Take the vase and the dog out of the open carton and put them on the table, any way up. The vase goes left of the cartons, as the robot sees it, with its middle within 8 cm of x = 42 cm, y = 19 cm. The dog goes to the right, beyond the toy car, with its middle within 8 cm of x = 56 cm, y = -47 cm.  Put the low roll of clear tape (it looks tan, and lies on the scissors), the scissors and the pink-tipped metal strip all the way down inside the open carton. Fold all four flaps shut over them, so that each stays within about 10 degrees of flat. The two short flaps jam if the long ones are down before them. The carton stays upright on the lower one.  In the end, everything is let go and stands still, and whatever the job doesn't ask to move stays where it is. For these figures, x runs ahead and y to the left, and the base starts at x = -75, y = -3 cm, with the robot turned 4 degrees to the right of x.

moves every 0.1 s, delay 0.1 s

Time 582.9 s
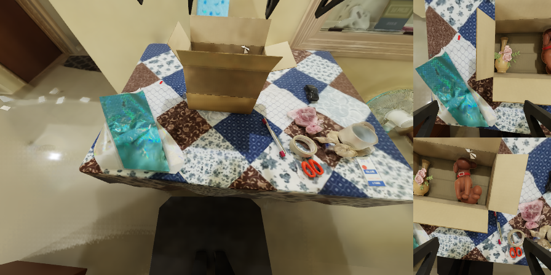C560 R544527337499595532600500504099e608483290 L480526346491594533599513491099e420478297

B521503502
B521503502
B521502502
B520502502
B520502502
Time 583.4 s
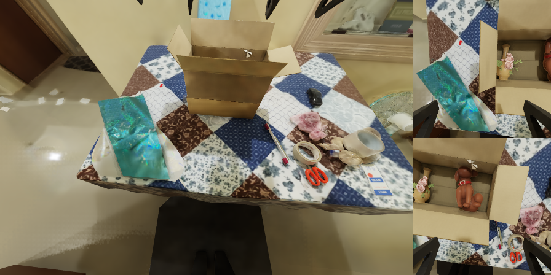C560 R542530338499595532600500503099e605486291 L477529347491594533599513490099e417481299

B520502502
B520502502
B521502501
B521503501
B516502501
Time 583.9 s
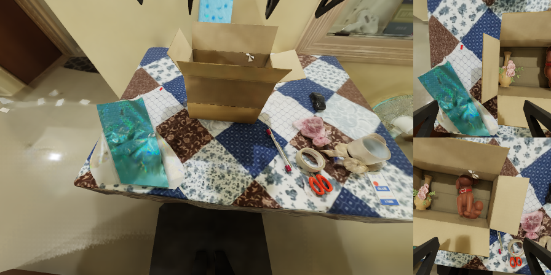C560 R543527337499595532600500504099e607483291 L478527346491594533599513492099e419478296

B511502501
B506502501
hold
hold
hold
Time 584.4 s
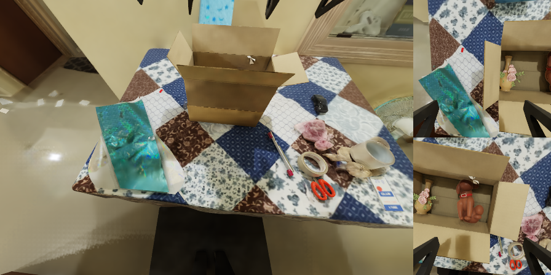C560 R540527336499595532600500504099e604485291 L475527345491594533599513491099e416478296

hold
R494512504500501501477
R488525508499501500477
R483537509497501500483
R480538509
R483534509497501500500e483512516
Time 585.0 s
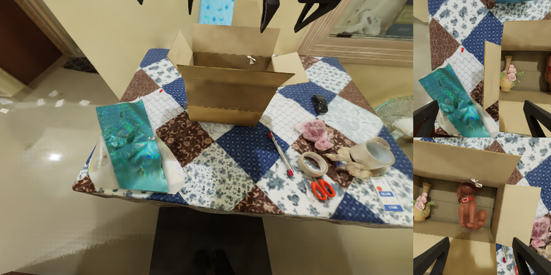C560 R536538340500595532600500502072e600490296 L475527345491594533599513491099e416478296

R485532509497501500500e483509513
R488526510498501499500
R489525507
R490525504
R491515503499501500500
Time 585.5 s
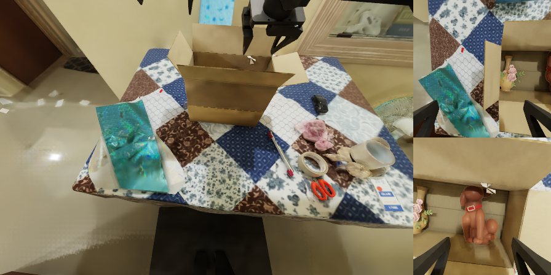C560 R531551344500596528600500501072e594496301 L476527345491594533599513491099e416478296

R492510503e491500505
R491509504e491499504
R494509502
R493505504
R494507502
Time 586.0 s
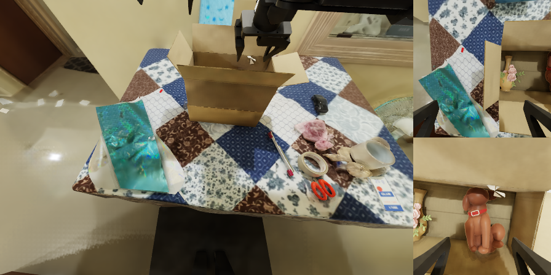C560 R528554345500596529600500499072e591498304 L476527345491594533599513491099e416478296

R493510501
R493511501498500500500
R493508501
R496505500
R497504499
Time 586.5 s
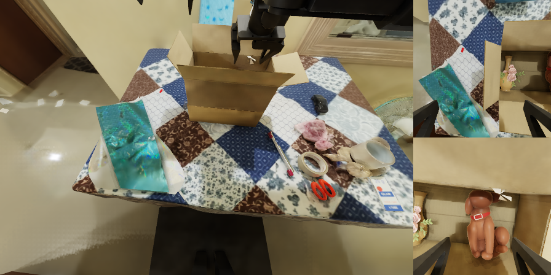C560 R527557346500596528600500499072e590499305 L476527345491594533599513491099e416478296

R497504499
R497504499
R497504499
R497503499
hold
hold
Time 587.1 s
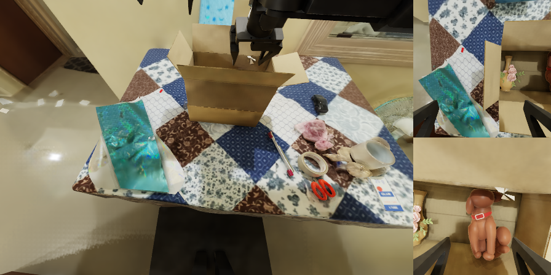C560 R526558346500596527600500499072e589500305 L476527345491594533599513491099e416478296

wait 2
R501513499
R502525498
R502524495
R501519496
R500514500
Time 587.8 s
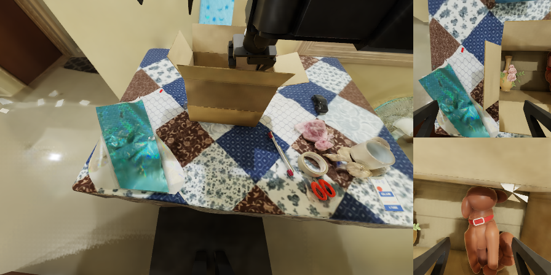C560 R527566346501596527600499499072e589506306 L476527345491594533599513491099e416478296

R500517497
R501514497
R500508499
R500506500
R500508498
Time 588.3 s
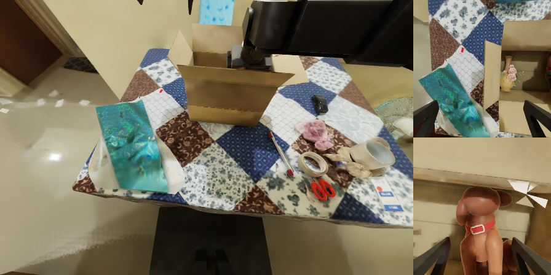C560 R527573346501596527600499499072e589511307 L476527345491594533599513491099e416478296

R501507498
R500505499
R500505500
R500505500
R501502500
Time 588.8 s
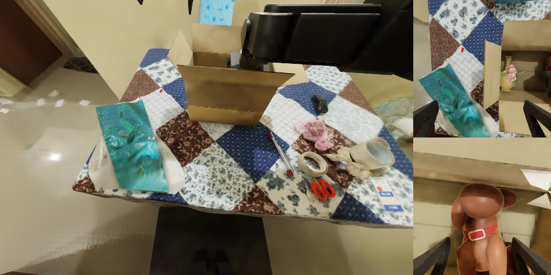C560 R527577345501596527600499499072e589515307 L476527345491594533599513491099e416478296

hold
R501498501501500501492
R500498501501500501492
R501498500500500501485
R501499500500500501485
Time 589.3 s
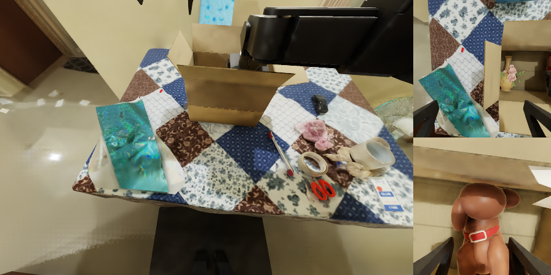C560 R526577345500596527600500500062e589515307 L476527345491594533599513491099e416478296

R502499500500500500485
R501500500500500500485
R501500500500500500492
R501500500500500500492
R501500500500500500492
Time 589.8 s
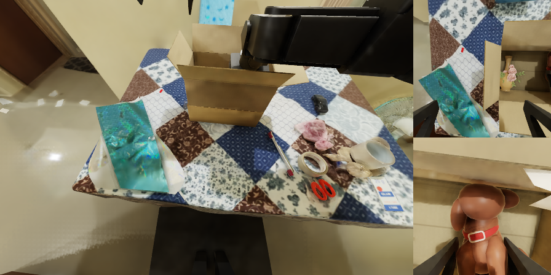C560 R527577345500596527600500500052e590515307 L476527345491594533599513491099e416478296

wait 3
R500485500
R500471500
R499457503
R498451504503499500490
R499453502
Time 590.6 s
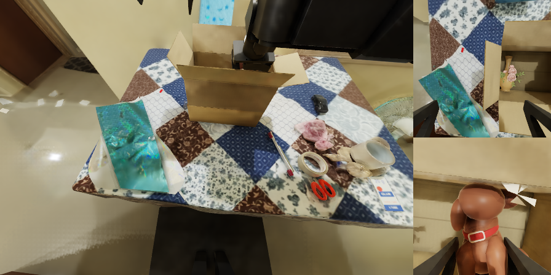C560 R527567345500597525600501499052e590508306 L476527345491594533599513491099e416478296

R499455501
R503456500
R506457500
R522462496
R535466492
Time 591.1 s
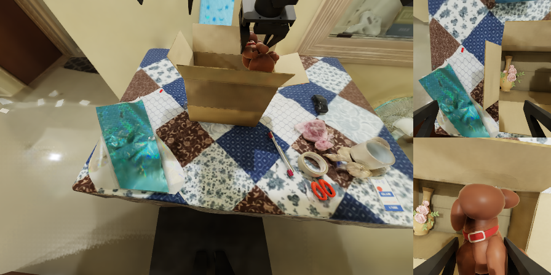C560 R528547345499597526600501500052e592492301 L475527345491594533599513491099e416478296

R542476491
R538484493502500499490e528479471
R534489493e523481473
R524489496502500497490
R524489504505502495490
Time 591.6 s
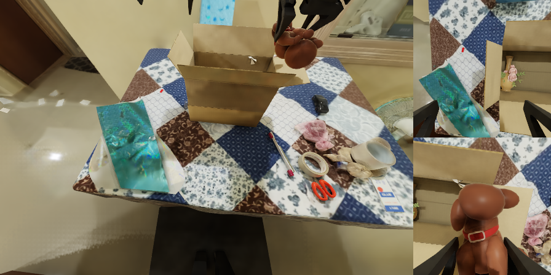C560 R547539341500597525600501498052e605483289 L476527345491594533599513491099e416478296

R527490508506501491490
R534488509506503490490
R526489507505503494490
R524495511504502495490
R527498517505502493490e500490493
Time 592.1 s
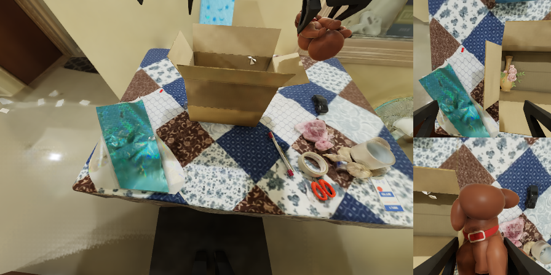C560 R560537345512594533599489497052e609479283 L476527345491594533599513491099e416478296

R536498521506505492490e500490492
R527494514505505494490
R523502516504503498490
R522510519503500500490
R530517523503503500490
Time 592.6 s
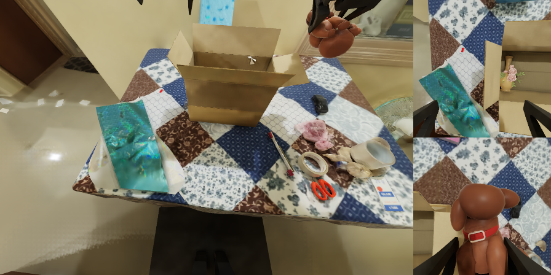C560 R571538352519590538598482494052e610478282 L476527345491594533599513491099e416478296

R523517514501503500490
R519516514
R520517519502501500490
R527522522503503500490e508523505
R521518514e507520503
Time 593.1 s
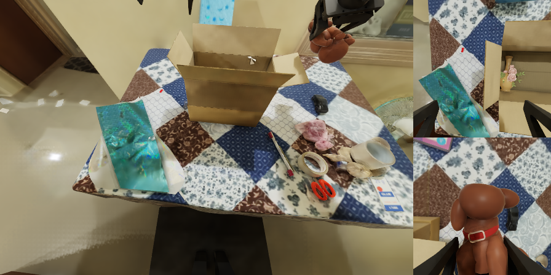C560 R581547360519589541598482493052e614485282 L476527345491594533599513491099e416478296

R517515515
R516513521503500501490
R523517524504501500490
R519515515
R520514515502503500490
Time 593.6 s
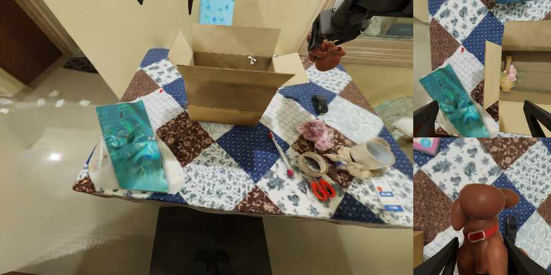C560 R589558367519589542598483492052e616494284 L476527345491594533599513491099e416478296

R521515520504501500490
R525521522503502500490
R520516514
R519512517502502500490
R518512522504500501490
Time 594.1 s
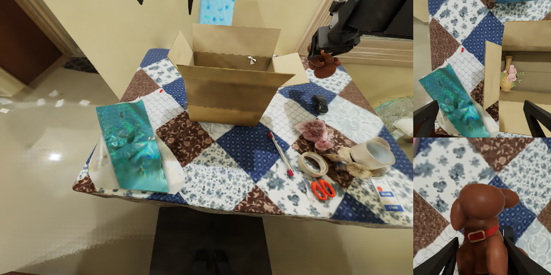C560 R599568375518587545598484492052e617501287 L476527345491594533599513491099e416478296

R525520523503503500490e497522509
R518517515e497518508
R513515517502501501490
R514512523504499501490
R521517525503502501490
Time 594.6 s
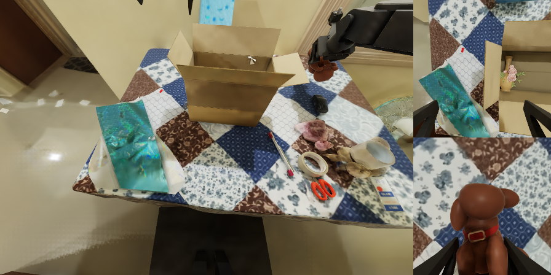C560 R607577382518586548598484492052e616508289 L476527345491594533599513491099e416478296

R517516516501503500490
R514518515502503500490
R509518517
R509521516
R509520512
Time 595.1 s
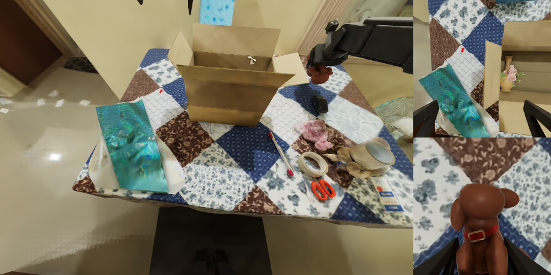C560 R615589389518585549598485491052e611515294 L476527345491594533599513491099e416478296

R507509510
R504505509
R499505509
R496508508
R495509505
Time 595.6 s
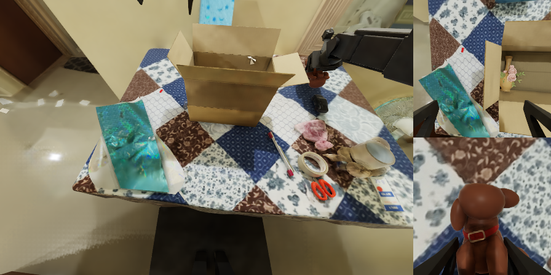C560 R618594391519585549598484489052e607520297 L476527345491594533599513491099e416478296

R497506506e496509502
R498504506
R498504507
R497505506
R496503505
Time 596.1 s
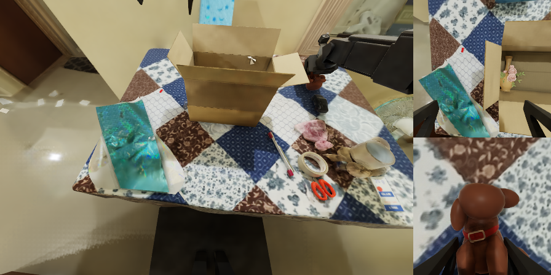C560 R618597392519585549598484489052e605523298 L476527345491594533599513491099e416478296

R496503503
R495503502
R495503502
R495503502501499501530
R495503502501499501530
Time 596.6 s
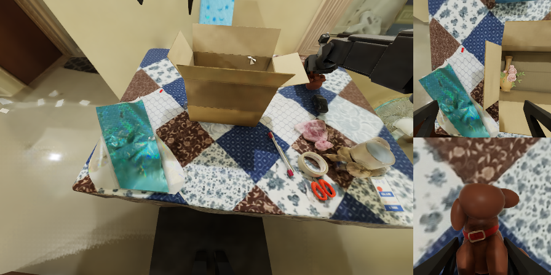C560 R618597393519584550598485489056e605524299 L476527345491594533599513491099e416478296

R496503500500500500522
R497501500500500500505
R496501500
R497501500
R498501500
hold
R498501500
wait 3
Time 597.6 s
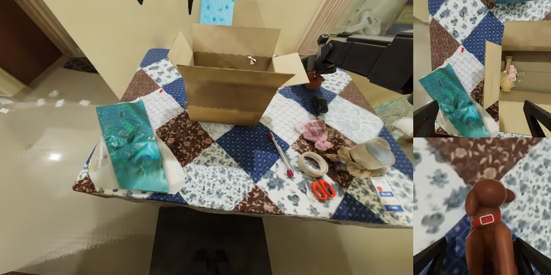C560 R618598393519584550598485489081e604524299 L476527345491594533599513491099e416478296

hold
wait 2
R499486498 L502503499499500501492
R498471496 L504506500499500501492
R499469498 L504506500499500501495
R504461499 L505506499499500501490e509490498
